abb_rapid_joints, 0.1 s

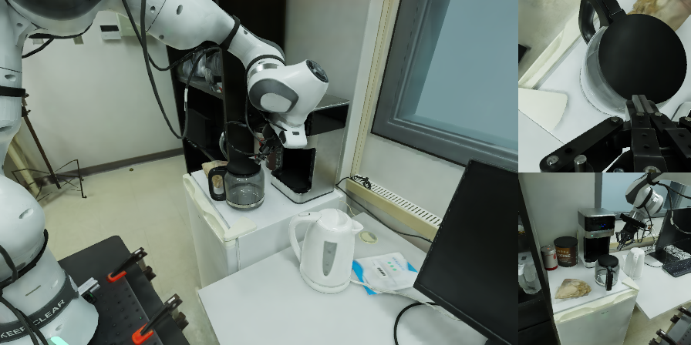R joints 20 23 -30 -108 46 111 31, 601 45 206, -3 53 -85, 88 41 23, 0. Camera 110 -490 576, 59 64 -50, 74 -68 0
MoveAbsJ [19.8,22.9,-29.9,-107.7,45.9,110.6,31.0], vmax, fine, tool0;
g_MoveTo 0.3;

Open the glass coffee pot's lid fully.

MoveAbsJ [19.3,23.5,-30.0,-106.5,45.6,109.6,32.0], vmax, fine, tool0;
g_MoveTo 0.0;
